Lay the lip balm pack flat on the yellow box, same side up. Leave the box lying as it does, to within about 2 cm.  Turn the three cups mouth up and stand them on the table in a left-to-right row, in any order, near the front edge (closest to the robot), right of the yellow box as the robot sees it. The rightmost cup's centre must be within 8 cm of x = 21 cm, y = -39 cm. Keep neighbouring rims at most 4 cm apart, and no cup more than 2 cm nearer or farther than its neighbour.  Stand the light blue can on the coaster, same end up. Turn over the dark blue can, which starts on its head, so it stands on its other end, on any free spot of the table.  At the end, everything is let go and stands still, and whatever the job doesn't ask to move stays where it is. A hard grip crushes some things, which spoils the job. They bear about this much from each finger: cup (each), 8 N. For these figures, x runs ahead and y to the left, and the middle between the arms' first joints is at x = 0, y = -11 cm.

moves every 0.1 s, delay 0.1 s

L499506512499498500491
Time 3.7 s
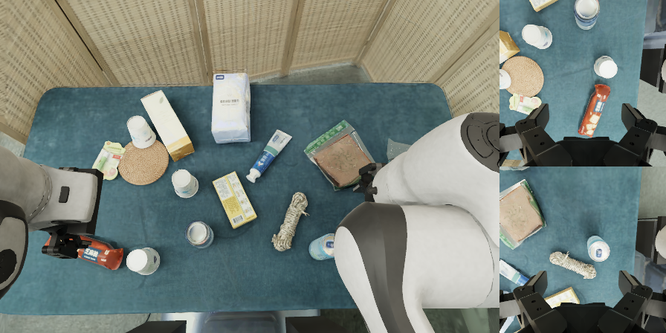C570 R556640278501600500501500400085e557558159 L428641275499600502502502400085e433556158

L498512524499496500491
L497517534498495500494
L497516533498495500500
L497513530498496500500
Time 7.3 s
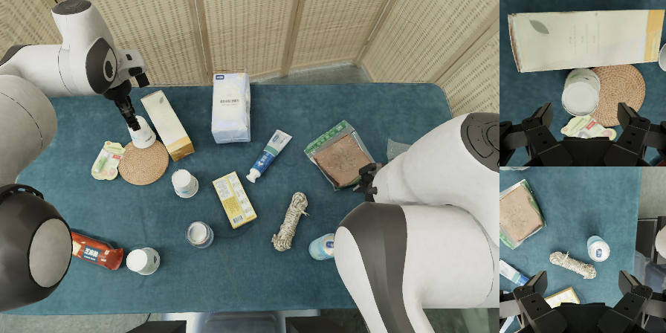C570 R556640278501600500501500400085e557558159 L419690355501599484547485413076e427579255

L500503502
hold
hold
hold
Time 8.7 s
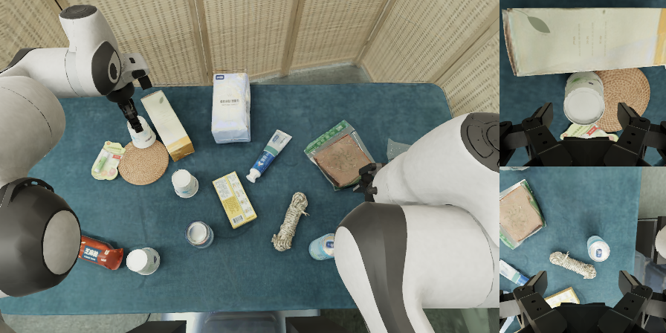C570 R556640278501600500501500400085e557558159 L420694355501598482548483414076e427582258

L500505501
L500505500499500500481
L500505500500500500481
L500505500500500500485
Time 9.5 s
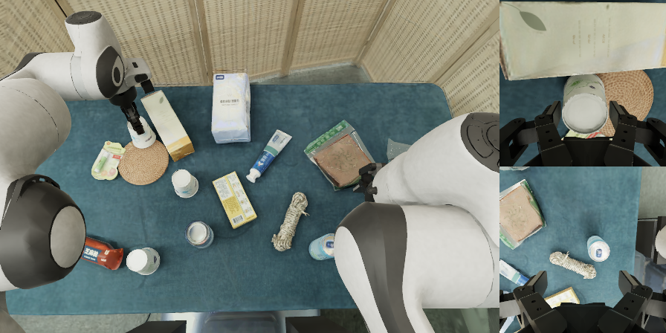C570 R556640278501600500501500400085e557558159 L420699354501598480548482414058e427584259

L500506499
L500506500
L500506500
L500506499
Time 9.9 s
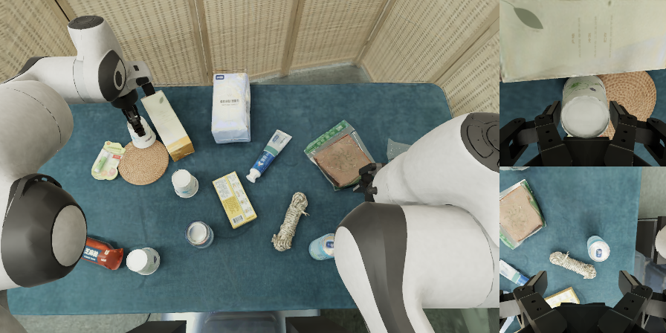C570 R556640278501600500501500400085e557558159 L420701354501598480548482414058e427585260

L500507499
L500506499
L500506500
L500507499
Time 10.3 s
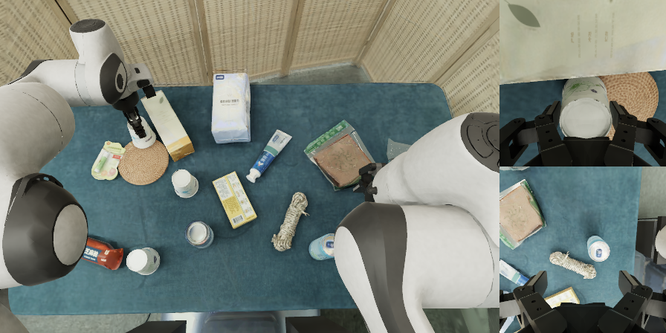C570 R556640278501600500501500400085e557558159 L420703354501598480548482414058e427585260

L500509499
L500500500
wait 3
L500478502
L500456504
L500441504
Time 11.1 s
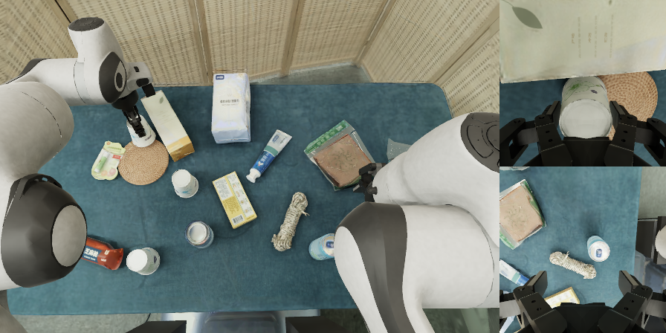C570 R556640278501600500501500400085e557558159 L420695355501598481548483414058e427583258

L500445504
L500476502
L500496501
L499506499
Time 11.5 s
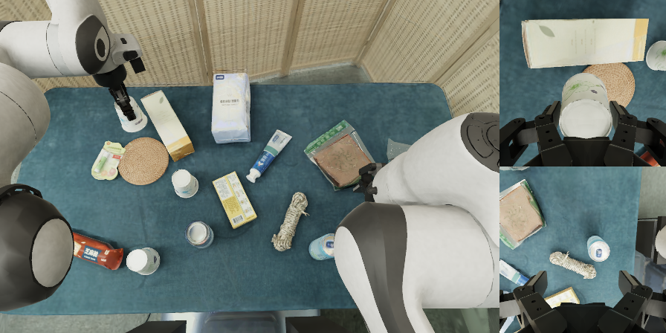C570 R556640278501600500501500400085e557558159 L420680356501598480548482414058e427578255

L499503501
L500499500
hold
hold
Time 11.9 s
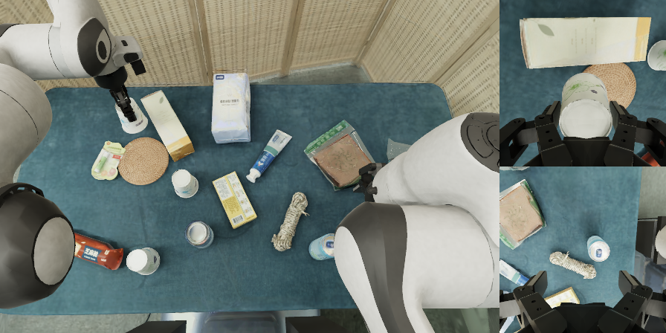C570 R556640278501600500501500400085e558558158 L420681356501598480548482414058e427577253

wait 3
R496503502504495505500 L510498492502501494500
R492506504507489511500 L521496483504501489500
R491509503509487514500 L526494476505501486500
R491509503508488513500 L525495476505502487500
R489507504509488513500 L526497479505502487500
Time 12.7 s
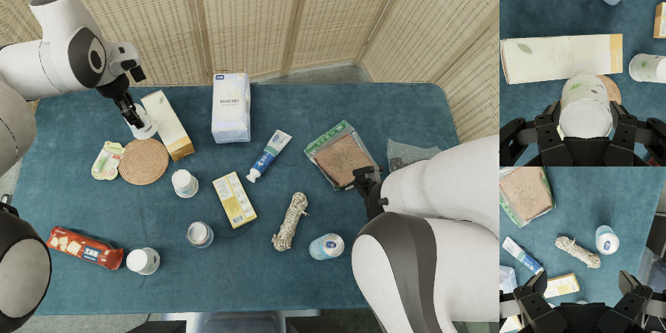C570 R552643279483598509517512402085e563560156 L429679348518597486542479412058e426570246

R489507504508487513500 L526497479505501487500
R491507504509487513500 L526495479505501487500
R491507504508488513500 L525494479505501487500
R490507504508488513500 L525495479505502487500
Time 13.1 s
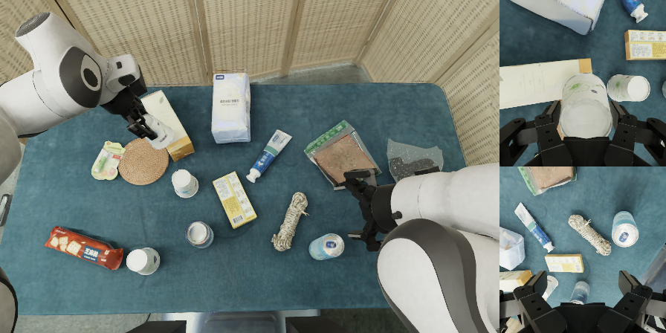C570 R548646281463591516531528409085e571562155 L440677339536593492537478410058e425563238

R489507504509487513500 L526496479506502487500
R490506505509488514500 L526496479506501487500
R490507504508488514500 L526495478505501487500
R491507505508487513500 L525494479505502486500
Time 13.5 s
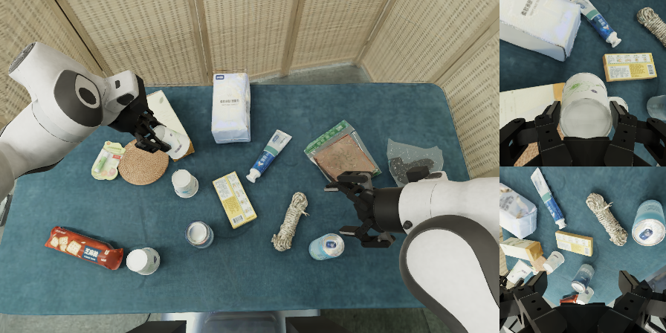C570 R544649282443580517540546421085e581563158 L451675330553585498530479407058e426559230

R491507506508488513500 L525494480505501486500
R491507506508488513500 L525494479505501486500
R491506506509488513500 L526495478505502487500
R491507505508487513500 L526493479505502487500
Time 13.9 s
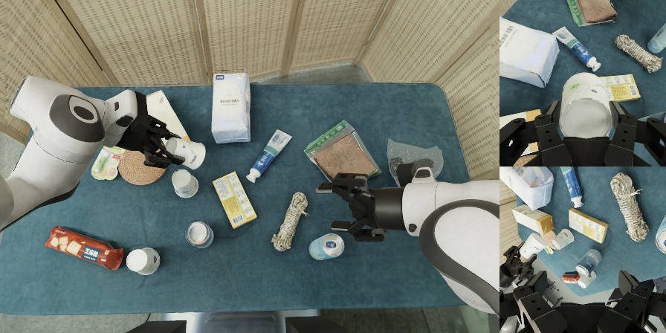C570 R540652284426566514543563435085e591564165 L462673322569573503524481405058e427556225

R492507505508487513500e520498531 L525494480505501487500
R493506506508487513500e518498534 L525494479505501487500
R492506506508488513500 L526494478505502487500
R491506506508488513500 L526493479505502487500
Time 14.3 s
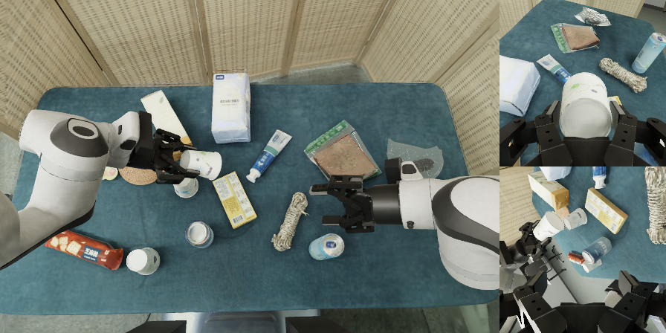C570 R536654285413549506541577452085e600565178 L473670313581558506518484403058e428554221

R492507505508488513500 L525493480505501486500
R493507505508487513500 L525494480505501486500
R493507506508487513500 L525494479505502487500
R493507507508488513500 L525493480505502487500
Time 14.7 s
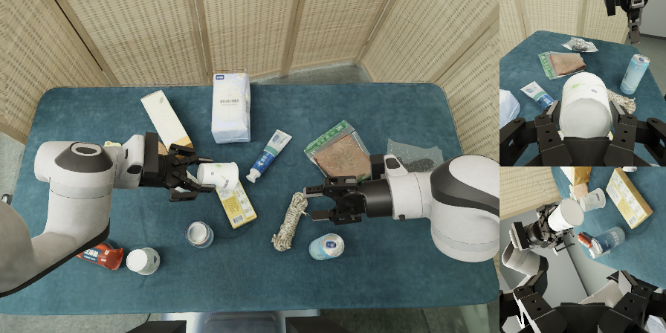C570 R532657286405532493532589469085e610570192 L484668304591541507513488402058e429554219

R493506505508488513500 L525492480505501487500
R494507504508487513500 L525493479505501486500
R494507505508487512500 L526494479505501487500
R497505504505492507500 L515497489503501492500
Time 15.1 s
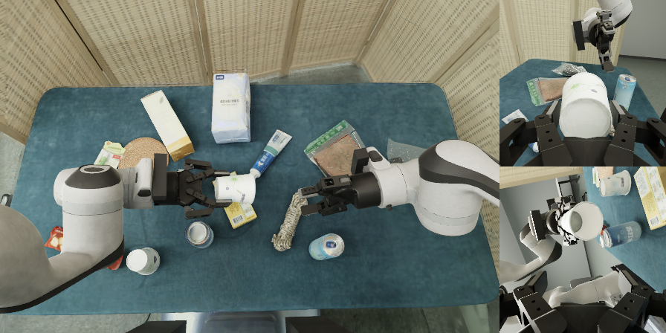C570 R528659288403515479519597485085e619580206 L494665295597522508510493401058e430554220

R498504503504494506500 L513498491502501493500
R499503500505493507500 L514495490503501492500
R496505502504492508500 L517496487503501491500
R497505504503495504500 L510499492502501496500
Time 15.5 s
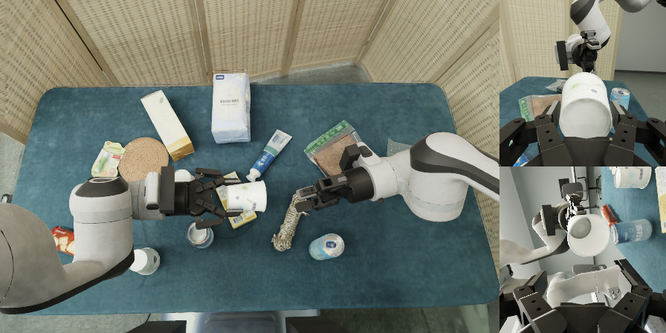C570 R527661288405507470510599492085e624588213 L500664290599511507508496400058e429555223

R499502502503496503500 L507497497501501496500
R501500500503496503500 L507497496501501496500
R499503501502496504500 L509498494502501495500
R497504503502497503500 L508499495502500496500
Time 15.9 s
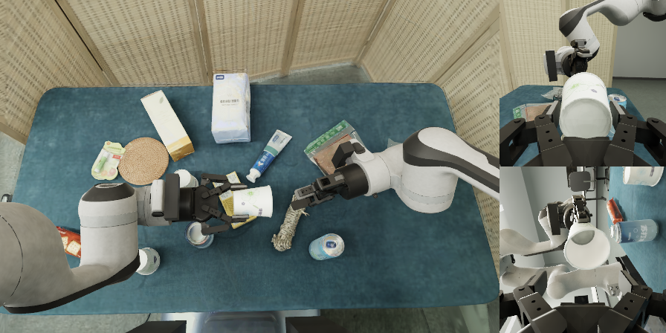C570 R526662289406504465505600496085e626593218 L503663288600506506507498400058e429556224

R499502502502497503500 L507498496501500496500
R500501501502497503500 L507498495501500497500
R500502501502497503500 L507498496501501497500
R499503501502497502500 L506498497
